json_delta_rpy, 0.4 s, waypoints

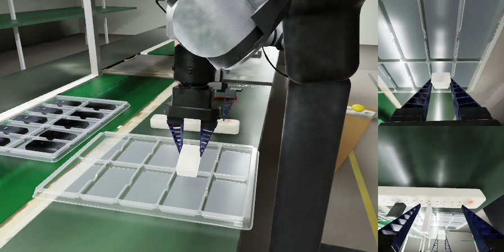R 238 -75 42, -3 37 -93, -100 -9 0, 103. L 204 229 77, 0 10 -100, -100 -6 -1, 44. Camera 26 876 419, 25 -89 -39, -96 -27 0

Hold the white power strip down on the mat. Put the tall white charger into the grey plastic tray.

{"right": {"position": {"x": -0.5, "y": -2.6, "z": -2.7}, "rotation": {"roll": -0.6, "pitch": 0.1, "yaw": 0.0}}, "left": {"position": {"x": -2.4, "y": 48.4, "z": -35.9}, "rotation": {"roll": 19.4, "pitch": 1.6, "yaw": -0.2}, "grip": 0.29}}
